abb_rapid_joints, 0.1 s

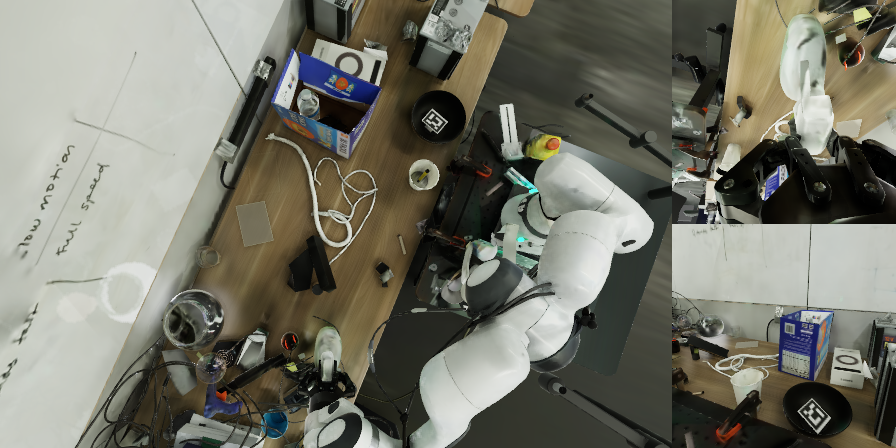R joints 73 53 -10 -62 -15 93 136, 351 580 266, 19 -46 -87, 92 39 0, 34. Camera 441 323 1407, 3 -7 -100, -91 -41 0
MoveAbsJ [72.9,52.8,-10.0,-62.1,-14.9,92.7,136.0], vmax, fine, tool0;
g_MoveTo 34.3;

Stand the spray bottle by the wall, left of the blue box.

MoveAbsJ [70.4,51.0,-10.8,-54.4,-16.1,84.9,129.8], vmax, fine, tool0;
g_MoveTo 0.1;
